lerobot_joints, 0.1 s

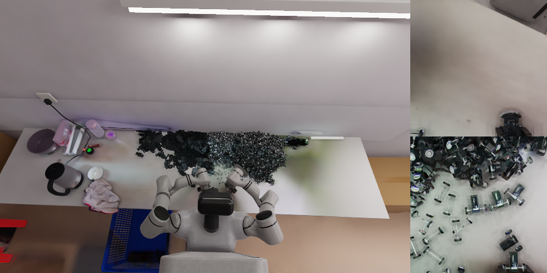R joints 35 115 -117 -88 -147 -98 272, 266 -128 20, 0 0 -100, -68 -73 0, 28. L joints -52 -117 131 76 136 88 -94, 260 52 14, 0 0 -100, -44 90 0, 28. Camera -90 11 1431, 48 3 -88, 4 -100 -1
{"right_j1.pos": 34.9, "right_j2.pos": 115.0, "right_j3.pos": -117.5, "right_j4.pos": -87.8, "right_j5.pos": -147.0, "right_j6.pos": -98.5, "right_j7.pos": 271.7, "right_grip.pos": 44, "left_j1.pos": -52.3, "left_j2.pos": -117.0, "left_j3.pos": 130.8, "left_j4.pos": 76.3, "left_j5.pos": 135.8, "left_j6.pos": 88.1, "left_j7.pos": -93.9, "left_grip.pos": 44}

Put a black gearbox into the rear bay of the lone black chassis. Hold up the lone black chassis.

{"right_j1.pos": 35.0, "right_j2.pos": 113.2, "right_j3.pos": -115.1, "right_j4.pos": -92.7, "right_j5.pos": -144.2, "right_j6.pos": -101.8, "right_j7.pos": 271.4, "right_grip.pos": 41, "left_j1.pos": -52.0, "left_j2.pos": -115.3, "left_j3.pos": 128.5, "left_j4.pos": 81.1, "left_j5.pos": 134.5, "left_j6.pos": 91.1, "left_j7.pos": -96.9, "left_grip.pos": 0}
